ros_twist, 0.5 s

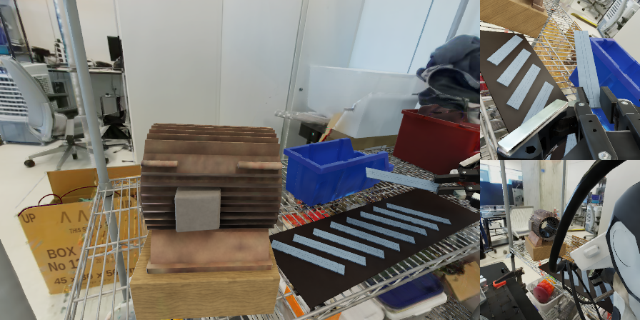R 539 -76 160, 59 73 -34, 76 -37 53, 22. Camera 267 423 365, 87 -27 -42, -26 -96 7

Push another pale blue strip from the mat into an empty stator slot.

twist: {linear: {x: -0.025, y: 0.116, z: -0.013}, angular: {x: -0.11, y: -0.29, z: 0.11}}
gripper: {position: 0.000}
